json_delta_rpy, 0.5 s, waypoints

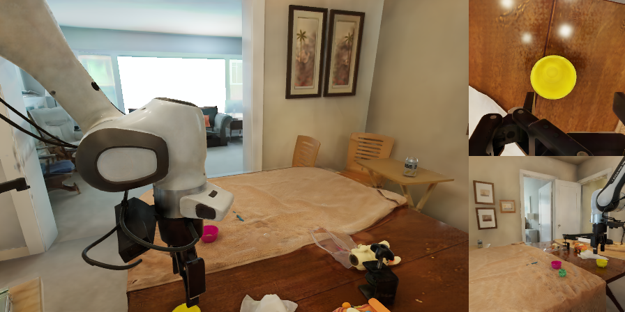R 359 -125 85, -3 1 -100, 20 98 1, 84. Camera 202 -455 441, 63 73 -27, 75 -66 -1

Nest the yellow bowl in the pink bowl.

{"arm": {"position": {"x": -12.2, "y": -16.3, "z": 0.9}, "rotation": {"roll": -0.7, "pitch": -1.6, "yaw": 1.9}}}
